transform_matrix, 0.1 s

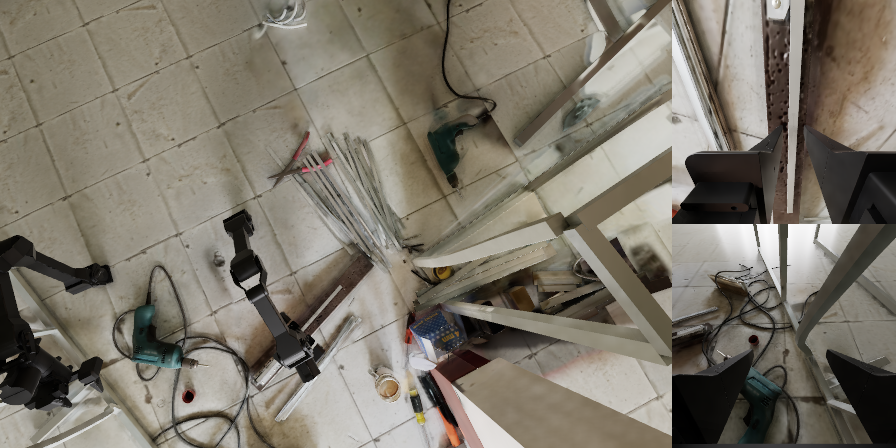R 351 -233 277, 74 7 -67, 9 -100 -1, 86. L 417 330 57, -5 0 -100, -88 -47 4, 24. Camera 298 503 1347, -14 5 -99, 34 94 0
right matrix: 0.668 0.090 0.739 0.351 0.052 -0.996 0.074 -0.233 0.742 -0.011 -0.670 0.277; gripper: 0.086
left matrix: 0.470 -0.882 -0.047 0.417 -0.883 -0.470 -0.003 0.330 -0.019 0.043 -0.999 0.057; gripper: 0.024

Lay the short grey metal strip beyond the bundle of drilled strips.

right matrix: 0.668 0.090 0.739 0.351 0.051 -0.996 0.075 -0.233 0.743 -0.012 -0.670 0.277
left matrix: 0.468 -0.883 -0.042 0.401 -0.884 -0.468 0.001 0.362 -0.020 0.036 -0.999 0.058
